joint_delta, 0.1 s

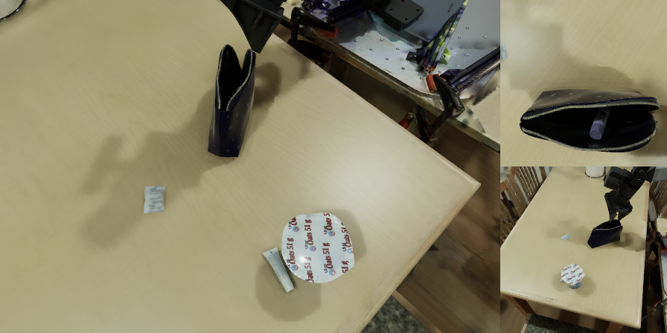R joints 8 109 107 -71 15 59, 401 48 200, 32 -21 -92, -78 -61 -13, 39. Camera 656 320 542, -28 -34 -90, -75 66 -2

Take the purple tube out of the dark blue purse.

R504511499480497515499
